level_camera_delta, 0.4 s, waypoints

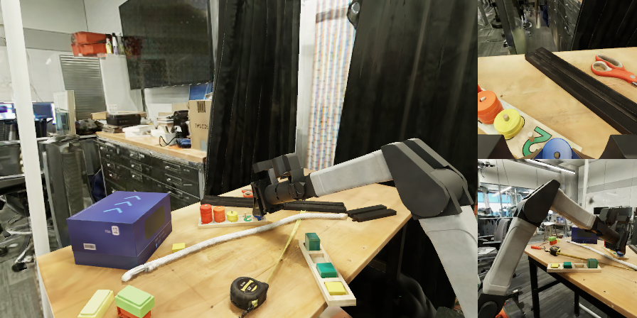R 57 357 764, -51 43 75, 82 -1 57, 32. Camera 393, -1 23 97, 100 2 0

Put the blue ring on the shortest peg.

R497505499498499499488
